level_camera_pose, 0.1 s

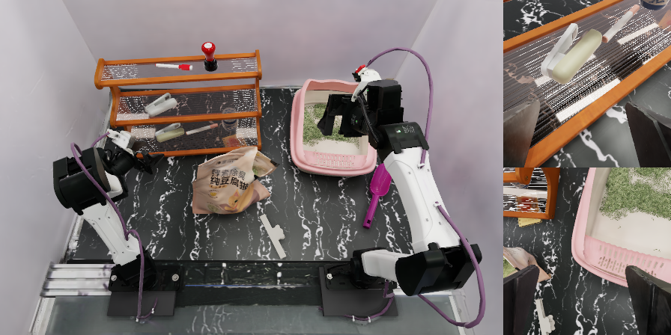R 227 663 523, -27 58 77, 96 21 18, 87. L -342 898 594, 57 11 81, 82 -5 -57, 86. Camera 963, 0 86 50, 100 0 0
R557666381473558577596521518087 L414724398557511581582495443086

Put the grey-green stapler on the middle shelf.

L414723399557510581582497443087
